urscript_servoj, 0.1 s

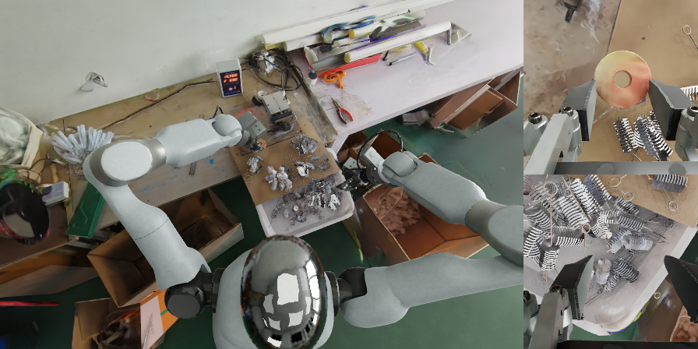R joints 97 47 -154 114 95 -22 -28, 404 -277 99, 18 30 -94, 75 -65 -7, 61. L joints 111 66 -65 -98 -119 26 6, 550 61 113, 30 -36 -88, -77 -64 0, 44. Camera 31 37 1090, 37 1 -93, 4 -100 1
servoj([1.6918, 0.8132, -2.6909, 1.9953, 1.6610, -0.3830, -0.4937]) # right
rq_move(98) # right
servoj([1.9459, 1.1432, -1.1320, -1.7191, -2.0684, 0.4510, 0.1085]) # left
rq_move(142) # left

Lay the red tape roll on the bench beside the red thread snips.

rq_move(97) # right
servoj([1.9157, 1.0440, -1.0183, -1.6707, -1.9414, 0.4165, 0.2510]) # left
rq_move(255) # left
